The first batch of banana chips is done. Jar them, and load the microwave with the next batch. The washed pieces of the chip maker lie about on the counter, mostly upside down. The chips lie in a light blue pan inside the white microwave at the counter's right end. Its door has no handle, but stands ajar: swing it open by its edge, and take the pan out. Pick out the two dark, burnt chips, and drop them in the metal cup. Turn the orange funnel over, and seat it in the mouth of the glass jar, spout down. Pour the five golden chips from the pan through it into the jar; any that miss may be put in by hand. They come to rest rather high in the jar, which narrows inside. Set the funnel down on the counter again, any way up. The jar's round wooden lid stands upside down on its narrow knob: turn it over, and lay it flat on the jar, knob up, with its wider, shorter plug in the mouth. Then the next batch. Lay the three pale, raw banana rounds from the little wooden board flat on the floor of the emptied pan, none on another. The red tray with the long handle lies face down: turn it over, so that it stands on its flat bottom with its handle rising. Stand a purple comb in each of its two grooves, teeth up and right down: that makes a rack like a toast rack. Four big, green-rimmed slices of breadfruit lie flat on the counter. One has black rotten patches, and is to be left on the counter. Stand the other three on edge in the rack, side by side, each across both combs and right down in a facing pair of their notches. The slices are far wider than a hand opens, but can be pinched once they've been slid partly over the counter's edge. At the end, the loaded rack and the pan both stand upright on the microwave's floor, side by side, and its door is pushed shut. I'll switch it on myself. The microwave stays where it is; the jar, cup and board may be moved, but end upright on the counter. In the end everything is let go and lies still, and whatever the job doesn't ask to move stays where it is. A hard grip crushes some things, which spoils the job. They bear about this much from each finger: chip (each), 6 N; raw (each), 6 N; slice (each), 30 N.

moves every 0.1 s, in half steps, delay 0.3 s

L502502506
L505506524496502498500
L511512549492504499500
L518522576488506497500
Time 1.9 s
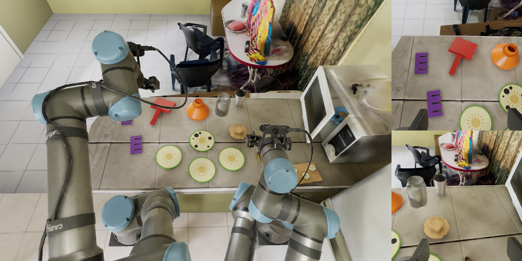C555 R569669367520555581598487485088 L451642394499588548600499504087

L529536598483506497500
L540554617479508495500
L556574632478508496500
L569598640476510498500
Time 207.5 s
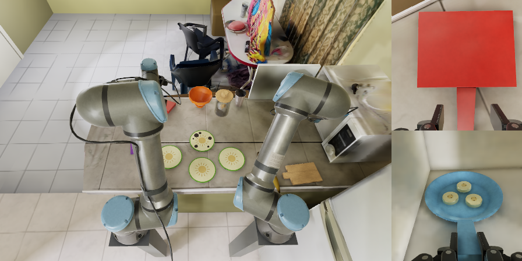C555 R686732460584553505505500400029 L446737451500600501592500462055

hold
hold
hold
hold
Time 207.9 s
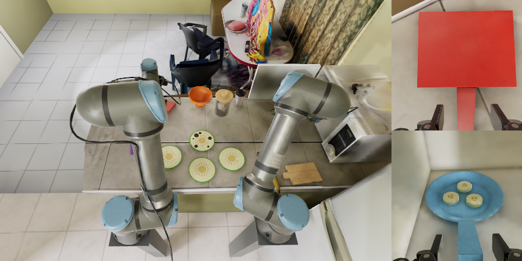C555 R686732461584553505505500400060 L446737451500600501592500462055

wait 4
L500506500500500500490
L499512498500500500490
L499516498498500501490
L499516498
L500516500
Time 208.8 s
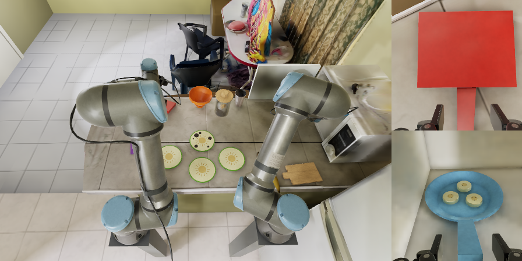C555 R686732461584554504505500400060 L446738451500600501592500462051

L503514500
L502512499
L502510499
L502510499
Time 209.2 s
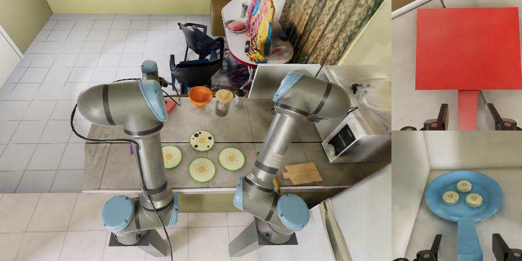C555 R686732461584554504505500400060 L446740451500600500592500462045

L502510499
L502510499
L502508499
L502508499
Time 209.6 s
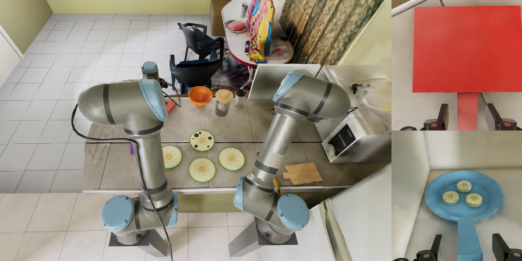C555 R686732461584554504505500400060 L446742451500600500592500462045

L500508497
L500508497
L500508500
L500508500
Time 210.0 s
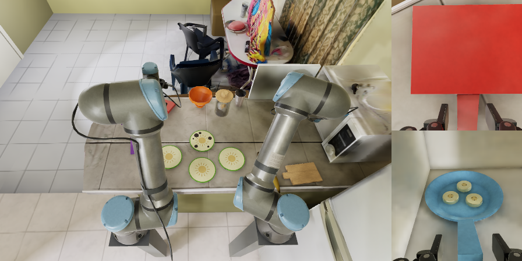C555 R686732461584554504505500400060 L446743451500600500592500462045

L500508500
L500506500
L502508499
L502508499
